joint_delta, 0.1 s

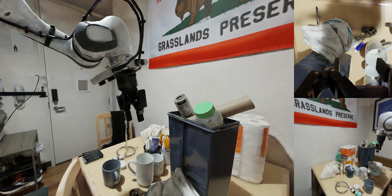R joints -5 -19 -4 -129 -13 117 -10, 473 -117 356, 11 -19 -98, -8 98 -20, 65. Camera 248 -463 481, 63 77 -12, 78 -63 0

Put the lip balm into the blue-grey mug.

R496562498470551607606468
